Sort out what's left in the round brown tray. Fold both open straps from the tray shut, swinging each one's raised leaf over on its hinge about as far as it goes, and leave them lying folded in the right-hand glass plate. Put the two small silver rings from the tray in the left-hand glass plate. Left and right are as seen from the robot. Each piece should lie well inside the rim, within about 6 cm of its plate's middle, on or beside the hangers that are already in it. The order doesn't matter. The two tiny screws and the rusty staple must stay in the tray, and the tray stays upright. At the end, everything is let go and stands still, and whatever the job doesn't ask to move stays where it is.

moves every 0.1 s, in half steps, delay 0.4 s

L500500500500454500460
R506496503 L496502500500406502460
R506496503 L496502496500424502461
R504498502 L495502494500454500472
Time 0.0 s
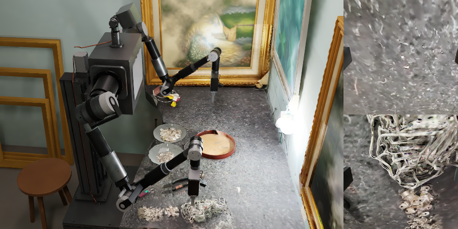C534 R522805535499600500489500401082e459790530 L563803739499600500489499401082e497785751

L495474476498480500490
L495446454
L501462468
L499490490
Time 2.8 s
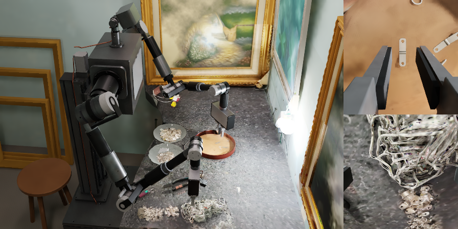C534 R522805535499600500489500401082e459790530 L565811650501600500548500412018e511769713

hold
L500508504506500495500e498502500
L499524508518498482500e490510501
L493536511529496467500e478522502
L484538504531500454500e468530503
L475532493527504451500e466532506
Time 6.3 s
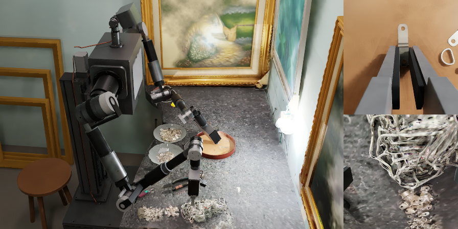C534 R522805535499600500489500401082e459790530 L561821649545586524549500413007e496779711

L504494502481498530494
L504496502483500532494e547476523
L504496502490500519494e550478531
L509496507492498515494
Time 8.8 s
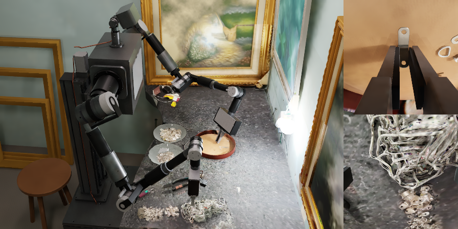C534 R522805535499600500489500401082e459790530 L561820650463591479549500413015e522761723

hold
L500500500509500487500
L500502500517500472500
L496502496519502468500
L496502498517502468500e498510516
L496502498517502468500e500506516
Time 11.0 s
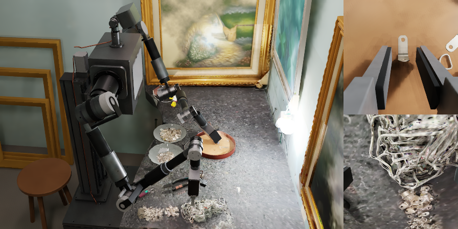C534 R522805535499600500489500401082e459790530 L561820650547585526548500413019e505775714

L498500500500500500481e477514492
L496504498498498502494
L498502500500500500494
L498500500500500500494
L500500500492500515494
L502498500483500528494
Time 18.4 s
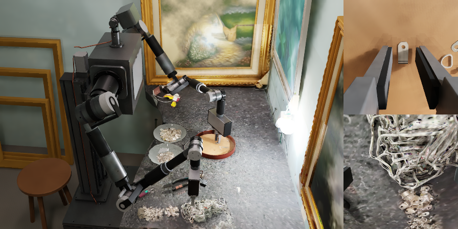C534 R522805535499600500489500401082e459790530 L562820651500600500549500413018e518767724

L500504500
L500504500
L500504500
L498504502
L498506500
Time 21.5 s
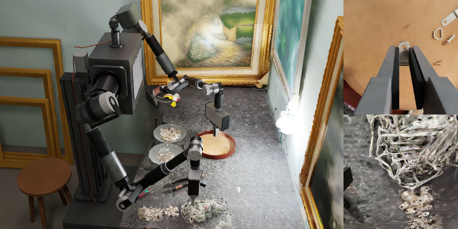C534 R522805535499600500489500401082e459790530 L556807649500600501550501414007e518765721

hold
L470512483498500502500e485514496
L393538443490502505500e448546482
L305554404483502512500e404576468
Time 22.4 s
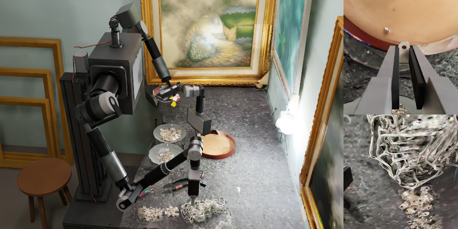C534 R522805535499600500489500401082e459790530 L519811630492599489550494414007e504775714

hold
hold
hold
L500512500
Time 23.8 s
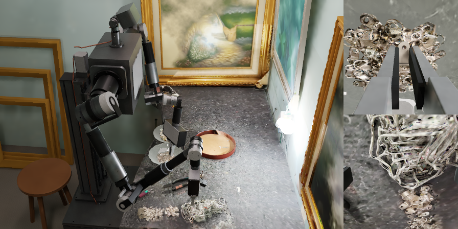C534 R522805535499600500489500401082e459790530 L498820621486597481551491414007e487786712

hold
hold
hold
L500474500
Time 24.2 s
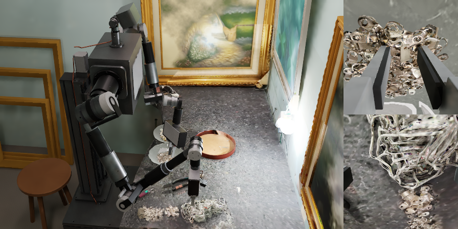C534 R522805535499600500489500401082e459790530 L498820622485597481551491414021e486786712

L500448500
L523434508e514482476
L546430517e530476481
L533458508
L510488501
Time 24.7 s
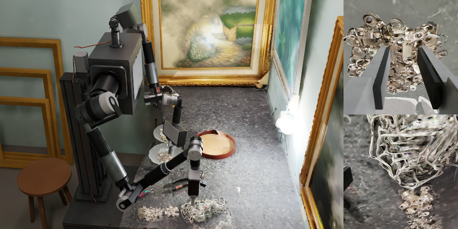C534 R522805535499600500489500401082e459790530 L498816622485597482550491414021e488785711

hold
hold
L525504503502500498500e508496499
L584514513505498491500e524486499
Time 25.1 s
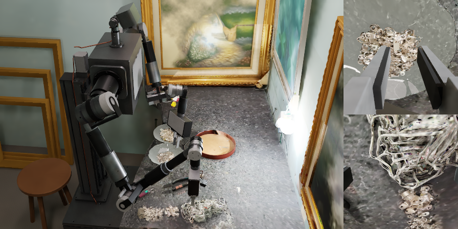C534 R522805535499600500489500401082e459790530 L504806624485597481551491415021e491782708

L657522533511496487500e544474501
L705524556516494484500e561462501
L722518579518494484500e566454501
L709510594517498488500e563452503
L678504597515500492500e557454504
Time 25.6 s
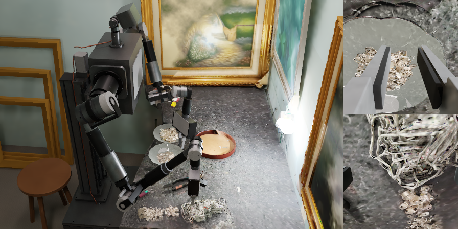C534 R522805535499600500489500401082e459790530 L521810627490598485550492414021e496779709

L632500582512500497500e542460501
L576498552506500499500e526474501
L528498519e510490501
L504498504
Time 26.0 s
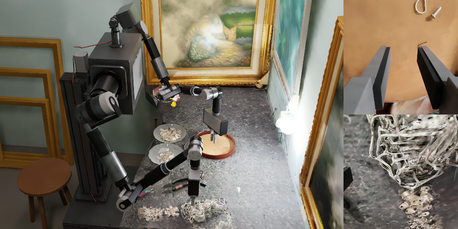C534 R522805535499600500489500401082e459790530 L564813646500600498551498414021e507770709

hold
hold
hold
L506516503e500502504
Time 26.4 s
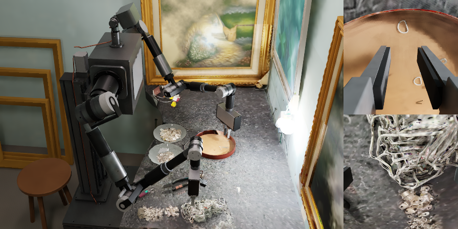C534 R522805535499600500489500401082e459790530 L574812653500600500551500414021e512766709

L515546508500502500500e499506512
L515552510500504500500e500508514
L507528507e501504508
L500506504
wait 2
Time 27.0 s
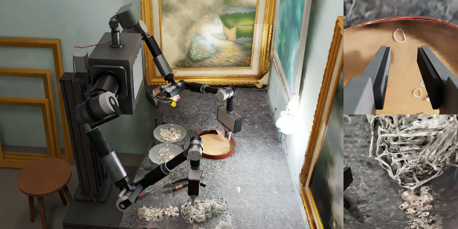C534 R522805535499600500489500401082e459790530 L576819653501600500549500413020e512767710

hold
L502502500
L502502502500502500500
L502502502e523490526
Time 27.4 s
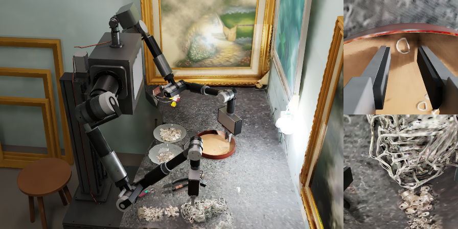C534 R522805535499600500489500401082e459790530 L576820654501600500549500413020e512767712

Le530488531
L507502507
L504504504
L500506500
L500504500e520488522
Le527484529
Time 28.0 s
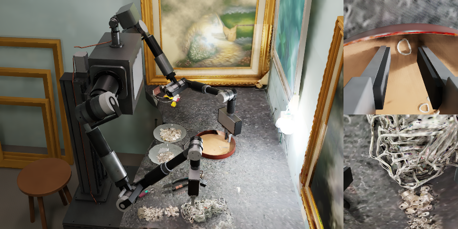C534 R522805535499600500489500401082e459790530 L576821654500600500548500412020e515766716

L505502506
L502504502
hold
L500504500e520486520
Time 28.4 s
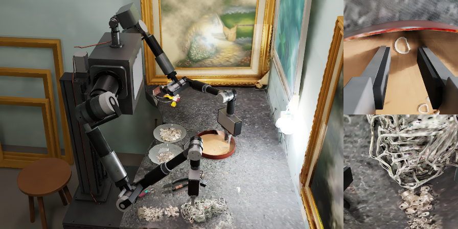C534 R522805535499600500489500401082e459790530 L576822654500600500548500412020e517765718

L500506500e525482523
L503504506
L500504504
L500506502
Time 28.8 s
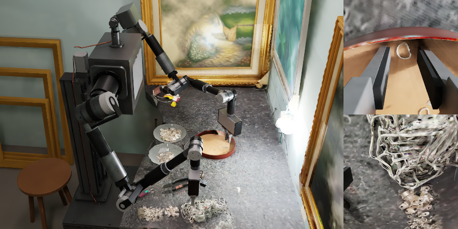C534 R522805535499600500489500401082e459790530 L576822653500600499548499412020e519764720

L500500500
L500500500
hold
hold
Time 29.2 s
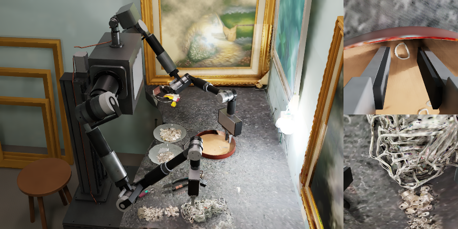C534 R522805535499600500489500401082e459790530 L577822654501600500548500412020e521763722

L500502500500500500488
L500502500500500500488
hold
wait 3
L500494502
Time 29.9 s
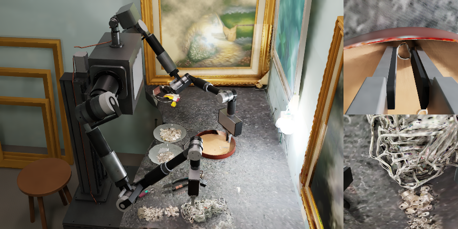C534 R522805535499600500489500401082e459790530 L577822654501600500548499412011e521762722

L500488502
L500462500
L500440500
L478430502e520484520
L454430505e513494527
L470462505
L494492501
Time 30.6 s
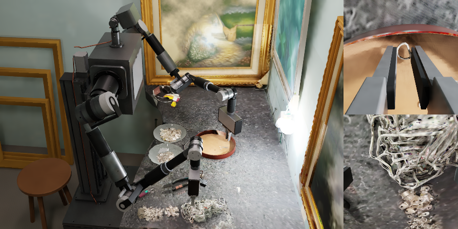C534 R522805535499600500489500401082e459790530 L576815654500600501548500412011e522761722

hold
hold
hold
L486504500500504500500e498504504
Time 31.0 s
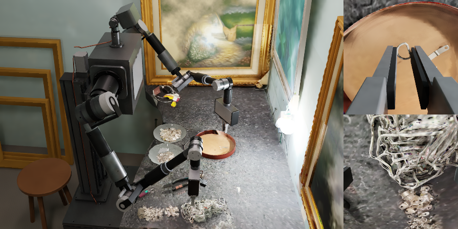C534 R522805535499600500489500401082e459790530 L571806655501600500548499412011e523760725

L447510496500518502500e485522510
L397520497503534506500e469542515
L351526500503548508500e456556523
L318524508501556510500e445566530
L301520520497560512500e437568533
L304512529495560513500e435564533
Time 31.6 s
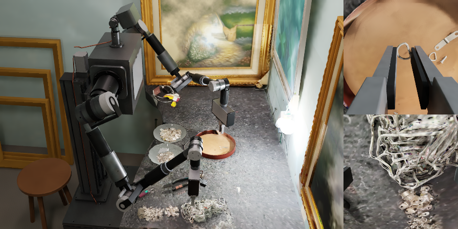C534 R522805535499600500489500401082e459790530 L560808654499600501537501407011e520765727

L323504535495554513500e439552527
L359498531495544511500e450540520
L414496521497526508500e469524513
L465500510498510504500e489508505
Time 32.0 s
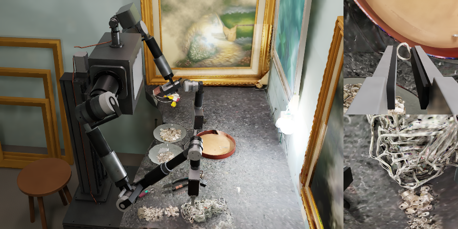C534 R522805535499600500489500401082e459790530 L521811658492600502494501400011e509777732

L494502503
hold
hold
hold
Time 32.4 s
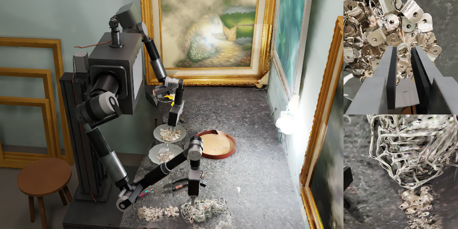C534 R522805535499600500489500401082e459790530 L501811662486599502473498404011e501783735

L496512500
L498524500
L498530502e457526493
L498530504e444532488
L492520499
L496510498
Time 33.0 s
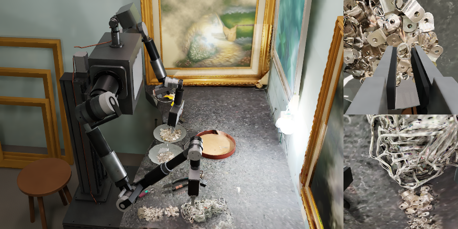C534 R522805535499600500489500401082e459790530 L501813662487599501473497404011e499785736

L500504500502502500508e476510486
L500502500502502500507e478510486
L496500496
hold
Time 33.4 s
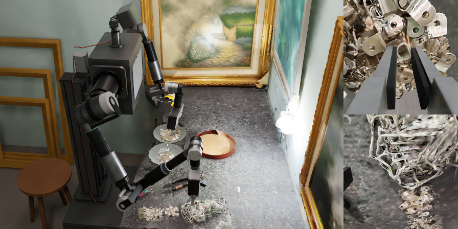C534 R522805535499600500489500401082e459790530 L500817662487599502473498404011e493788735

hold
hold
L500486500
L500472500
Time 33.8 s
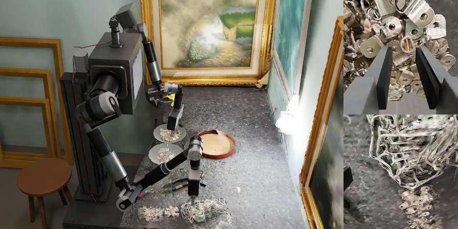C534 R522805535499600500489500401082e459790530 L500817662487599503472499404018e491789733

L523450491e499492458
L546434483e514480442
L531458485
L510488495
hold
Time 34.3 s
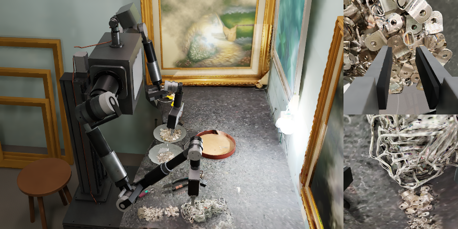C534 R522805535499600500489500401082e459790530 L502812662487599503471499404018e492788730

hold
L508502495e504498498
L530506481e517488494
L561512465500502496500e537476488
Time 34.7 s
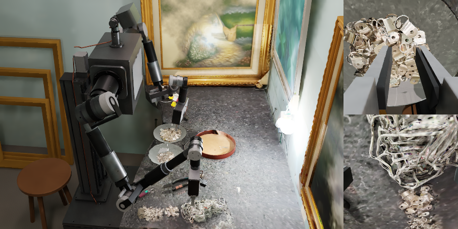C534 R522805535499600500489500401082e459790530 L506806660487599502473498404018e494785724

L590518454501504494500e550464482
L611520450501502492500e562452477
L629518450499502492500e568442477
L642514454499502492500e568434475
L647508462499502490500e565430473
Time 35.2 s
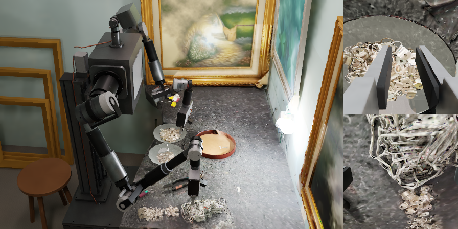C534 R522805535499600500489500401082e459790530 L517810654489599503470499405018e500781722

L640502471499502490500e559430473
L629496480499500492500e552432476
L609492486499500494500e542440479
L582492491499500494500e529454485
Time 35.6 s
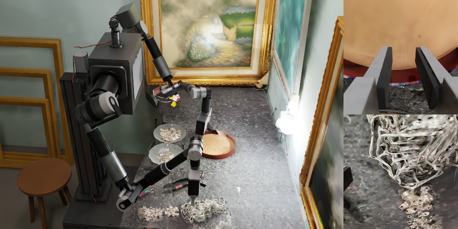C534 R522805535499600500489500401082e459790530 L546813644495600502468500405018e513769717

L548494497e515474492
L518496500e506492499
hold
hold
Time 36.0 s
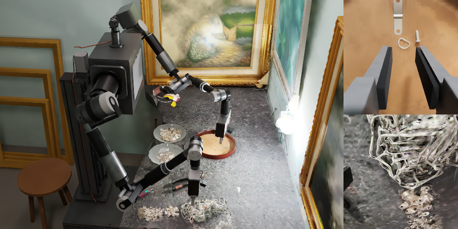C534 R522805535499600500489500401082e459790530 L569813641500600501467501405018e522758713

hold
hold
L506510497500500502500e501494494
L515530492503500510500e505474473
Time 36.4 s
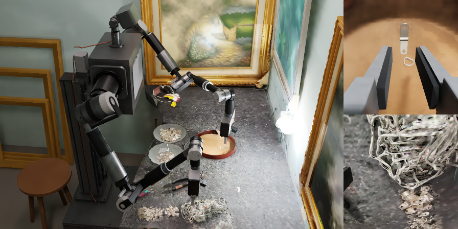C534 R522805535499600500489500401082e459790530 L571812641501600501468501405018e523754711

L519544492505500513500e510456459
L513532493503500512500e506462465
L506512497e502482484
hold
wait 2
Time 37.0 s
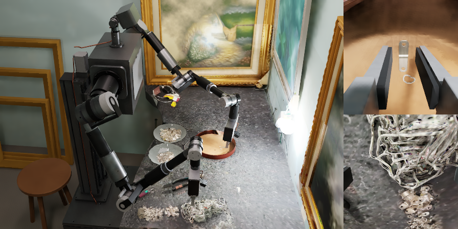C534 R522805535499600500489500401082e459790530 L574820640493600504467501406018e524750707

hold
L500502500
L500504500
L500504500500498500500
L500504500e511490509
L500506500e511490511
L505504506
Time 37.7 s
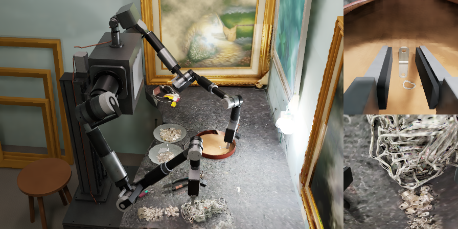C534 R522805535499600500489500401082e459790530 L575820639492600503467501406018e525748706

L500500500
L500500500
hold
hold
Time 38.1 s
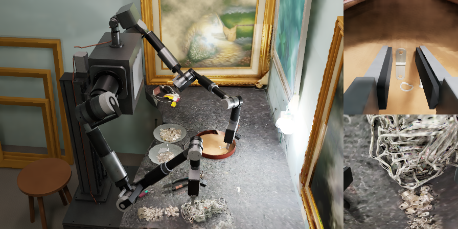C534 R522805535499600500489500401082e459790530 L574821639492600503468500405018e526747707

L500500500500500500482
L500500500500500500482
L498496502494500485494
L497490506489500469494
L488498517488502465494
L486500518488502467494
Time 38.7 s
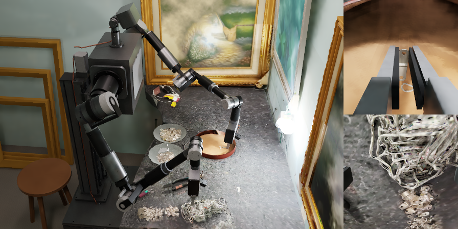C534 R522805535499600500489500401082e459790530 L574821639492600503468500405007e525750710

L487504513494500481493
L489504513496500484494e466544524
L491500513494500481494e456554525
L485504512492500483494
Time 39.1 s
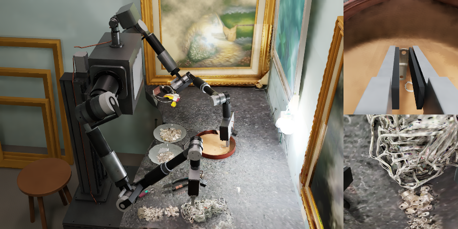C534 R522805535499600500489500401082e459790530 L574818641517598494468500405007e521761721

L489502509495500487494
L491502509497500488494e461538512
L493502509495500487494e451544509
L489504507495500489494
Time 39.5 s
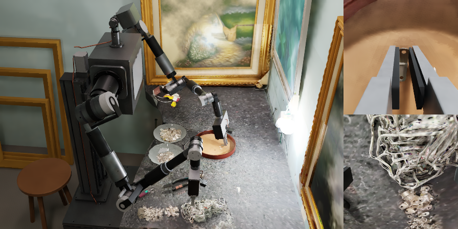C534 R522805535499600500489500401082e459790530 L572818643530595490468500405007e515771728

L489504509497502488494
L493502509497500488494e457532509
L495504509497500492494e451534495
L490504503495500494494
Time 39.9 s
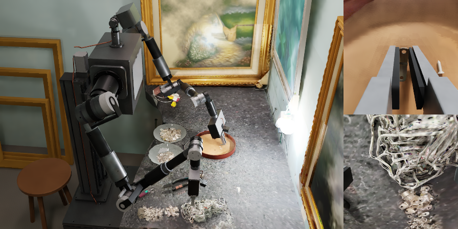C534 R522805535499600500489500401082e459790530 L571818644539591487468500405007e507778731

L492502505497500490494
L495502507497500490494
L494504505497500492494e457524497
L496504504497500492494e451526489
